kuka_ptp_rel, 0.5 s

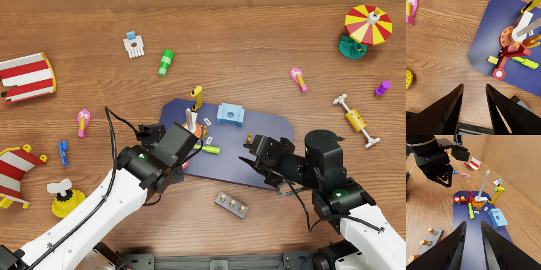R joints 18 58 22 1 -37 -35, 243 -64 150, 44 77 -46, 90 -40 18, 26. L joints -37 76 50 -53 -15 -46, 222 135 106, 29 9 -95, 19 -98 -4, 39. Camera 30 36 886, 33 -1 -94, -2 -100 0

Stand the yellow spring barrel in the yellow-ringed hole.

R: PTP_REL {A1 -5.85, A2 -19.88, A3 1.84, A4 -17.24, A5 -1.73, A6 8.08}
R: GRIP(26.1)
L: PTP_REL {A1 4.03, A2 2.15, A3 2.32, A4 -4.70, A5 -0.45, A6 -6.14}
L: GRIP(39.9)
